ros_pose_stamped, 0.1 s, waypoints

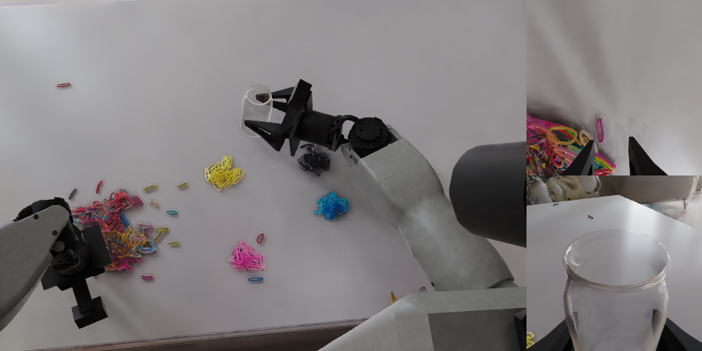R 599 77 57, 42 89 -18, 90 -43 0, 54. L 326 373 28, -1 0 -100, -34 94 0, 24. Camera 98 165 938, 39 -10 -92, -7 -99 7
right_pose: {position: {x: 0.5989, y: 0.0771, z: 0.0571}, orientation: {x: -0.650, y: -0.412, z: -0.540, w: 0.342}}
right_gripper: {position: 0.0538}
left_pose: {position: {x: 0.3262, y: 0.3729, z: 0.0277}, orientation: {x: 0.175, y: -0.985, z: 0.000, w: 0.004}}
left_gripper: {position: 0.0240}

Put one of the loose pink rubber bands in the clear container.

right_pose: {position: {x: 0.5978, y: 0.0769, z: 0.0551}, orientation: {x: -0.653, y: -0.413, z: -0.539, w: 0.337}}
right_gripper: {position: 0.0488}
left_pose: {position: {x: 0.3262, y: 0.3729, z: 0.0157}, orientation: {x: 0.175, y: -0.984, z: 0.005, w: 0.006}}
left_gripper: {position: 0.0307}
